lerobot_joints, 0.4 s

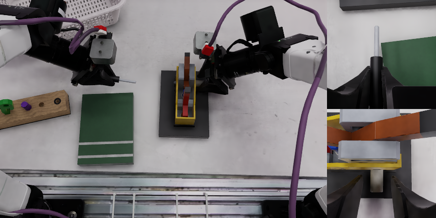R joints 20 103 58 -16 -50 -53, 314 -68 53, 2 83 -56, 100 -3 0, 36. L joints -8 100 68 -52 53 83, 303 146 91, -6 -80 -60, -100 8 -1, 14. Camera -3 17 690, 36 1 -93, 1 -100 -1
{"right_j1.pos": 20.3, "right_j2.pos": 102.5, "right_j3.pos": 57.8, "right_j4.pos": -15.6, "right_j5.pos": -50.5, "right_j6.pos": -53.1, "right_grip.pos": 43, "left_j1.pos": -7.6, "left_j2.pos": 99.8, "left_j3.pos": 67.8, "left_j4.pos": -52.2, "left_j5.pos": 53.1, "left_j6.pos": 83.4, "left_grip.pos": 17}

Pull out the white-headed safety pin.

{"right_j1.pos": 20.3, "right_j2.pos": 102.5, "right_j3.pos": 57.8, "right_j4.pos": -15.6, "right_j5.pos": -50.5, "right_j6.pos": -53.1, "right_grip.pos": 43, "left_j1.pos": -6.8, "left_j2.pos": 102.0, "left_j3.pos": 64.0, "left_j4.pos": -44.0, "left_j5.pos": 63.9, "left_j6.pos": 80.3, "left_grip.pos": 0}
